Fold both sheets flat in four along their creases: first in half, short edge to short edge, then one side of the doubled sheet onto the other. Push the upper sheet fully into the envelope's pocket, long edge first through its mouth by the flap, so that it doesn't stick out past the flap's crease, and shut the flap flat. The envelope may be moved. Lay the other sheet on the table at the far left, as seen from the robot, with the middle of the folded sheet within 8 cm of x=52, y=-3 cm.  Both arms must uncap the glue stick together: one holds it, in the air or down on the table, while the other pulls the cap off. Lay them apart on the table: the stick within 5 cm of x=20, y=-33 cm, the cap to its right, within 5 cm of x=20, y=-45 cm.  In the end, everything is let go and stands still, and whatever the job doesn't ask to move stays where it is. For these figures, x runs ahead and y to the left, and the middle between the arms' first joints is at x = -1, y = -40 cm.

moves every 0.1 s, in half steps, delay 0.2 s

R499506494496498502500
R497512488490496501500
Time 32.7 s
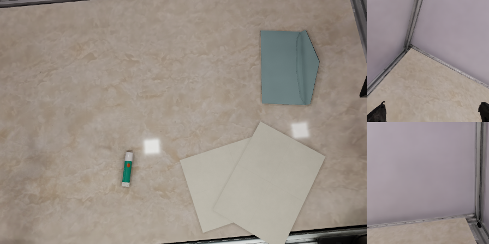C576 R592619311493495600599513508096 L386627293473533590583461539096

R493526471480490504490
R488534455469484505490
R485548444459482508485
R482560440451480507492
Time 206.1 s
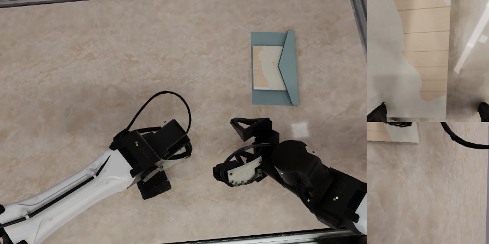C576 R524666282442558557486424563091 L474690265493600503539505408094

L569488571533498467500
L566490565531498471500
L561490556527500472500
L556492548522500476500
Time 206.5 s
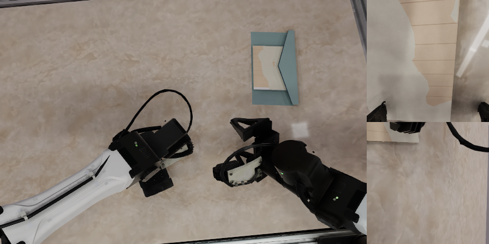C576 R524666282442558557486424563091 L476690268497600509540509409094

L550492543520500476500
L546494539518500478500
L543494534514500479500
L541494532514500481500
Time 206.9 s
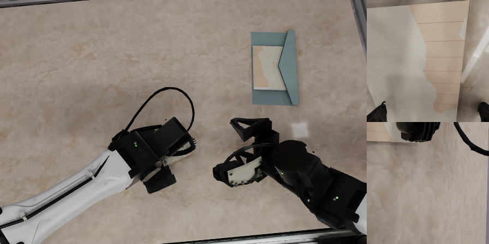C576 R524666282442558557486424563091 L478689270500599512541511409094

L534496525510502485500
L527498517507502489500
L519498512505502492500
L514500505
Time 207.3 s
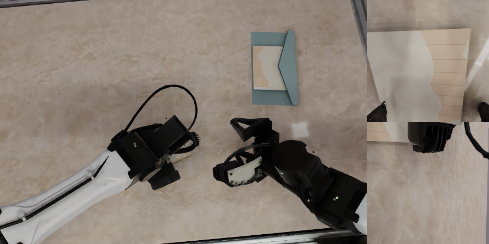C576 R524666282442558557486424563091 L481689273505598517542514410094

L506502501
hold
hold
hold
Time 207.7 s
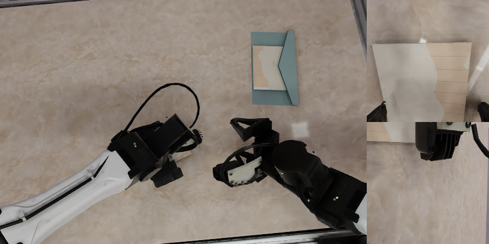C576 R524666282442558557486424563091 L483688275508598519542514410094

hold
L502502496498498502500
L509504495
L504504504
L496502516
L494500522
L491500525
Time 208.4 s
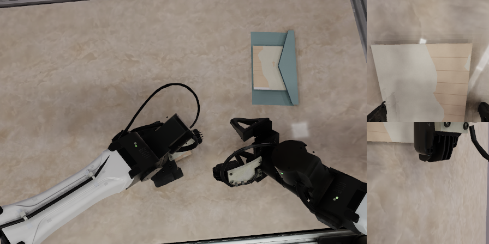C576 R524666282442558557486424563091 L483689275507598519542514410094

L489502527496498500500
L487502529494498499500
L486502525490500499500
L486504523490500499500
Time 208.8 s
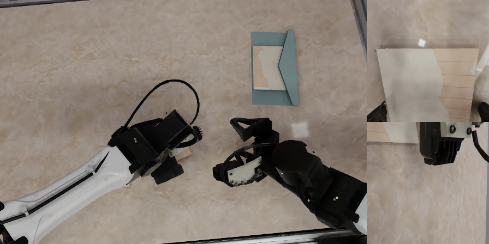C576 R524666282442558557486424563091 L483689277509598518543512411094

L486506519488502499500
L488506515486502497500
L488506515484502496500
L489508513484502496500
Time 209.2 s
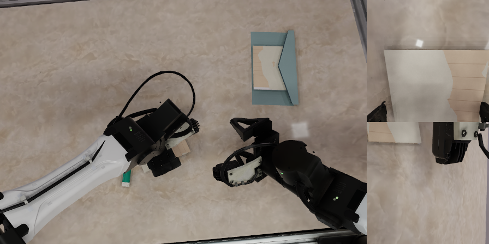C576 R524666282442558557486424563091 L481689280511598514544508411094

L489508513486502497500
L489508509486502499500
L489508505490502501500
L489508505492502501500
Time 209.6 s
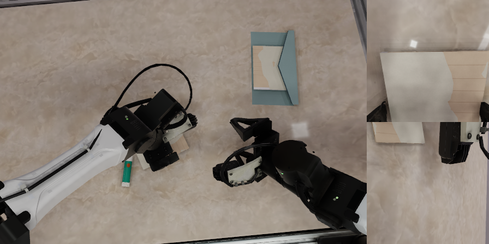C576 R524666282442558557486424563091 L481690282514599508544501410095

L490506503496502502495
L492506503496502504495
L492506503496500504492
L492506501496500504492
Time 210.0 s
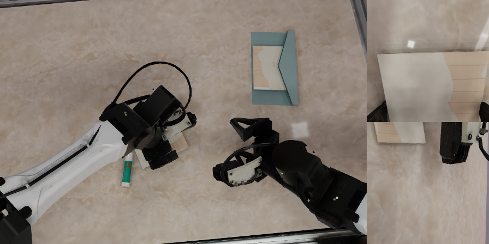C576 R524666282442558557486424563091 L481690283515599507544500410092

L492506501496500504495
L492506501496500502495
L492506499496500502506
L492506497
